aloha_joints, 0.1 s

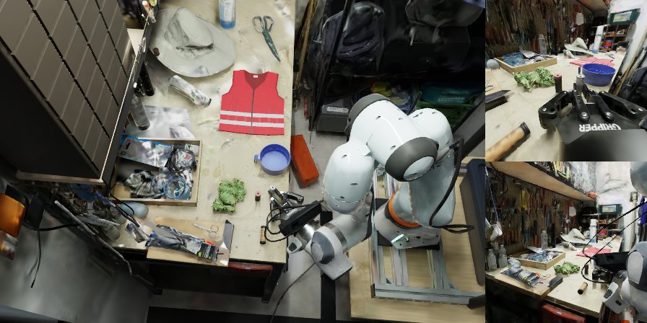R joints -7 24 35 -156 -104 86 -8, 421 -33 29, 63 -76 -16, -77 -64 0, 17. Camera 475 493 1265, 4 -46 -89, -100 -9 0
[-0.115, 0.410, 0.612, -2.718, -1.813, 1.507, -0.132, 0.20]

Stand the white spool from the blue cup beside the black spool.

[-0.133, 0.367, 0.618, -2.754, -1.823, 1.543, -0.134, 0.01]
